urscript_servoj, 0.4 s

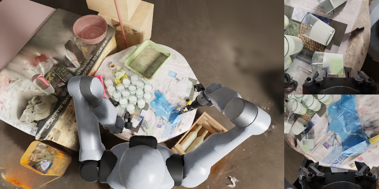R joints 88 64 -160 106 120 -31 -47, 365 -268 228, -10 36 -93, 43 -82 -36, 89. L joints 116 82 -46 -134 -95 17 -23, 289 149 72, 20 -1 -98, -98 1 -20, 39. Camera -41 9 1347, 43 0 -91, 4 -100 2
servoj([1.5441, 1.1221, -2.7850, 1.8425, 2.0923, -0.5431, -0.8185]) # right
rq_move(1) # right
servoj([2.0240, 1.4286, -0.7956, -2.3445, -1.6556, 0.3027, -0.3954]) # left
rq_move(145) # left

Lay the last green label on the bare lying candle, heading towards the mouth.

rq_move(0) # right
servoj([1.8878, 1.3087, -0.7636, -2.3543, -1.5625, 0.3232, -0.2084]) # left
rq_move(86) # left
